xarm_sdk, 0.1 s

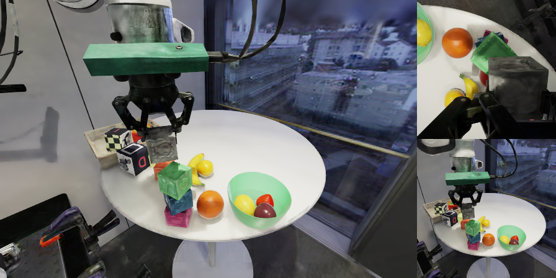R 398 -130 228, 2 3 -100, -86 51 0, 48. Camera 255 -418 399, 60 63 -48, 72 -69 -1
arm.set_servo_cartesian([397.8, -130.1, 227.7, -180.0, 2.0, -120.8])
arm.set_gripper_position(467)

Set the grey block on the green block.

arm.set_servo_cartesian([408.1, -148.9, 210.4, -180.0, -0.2, -120.8])
arm.set_gripper_position(83)
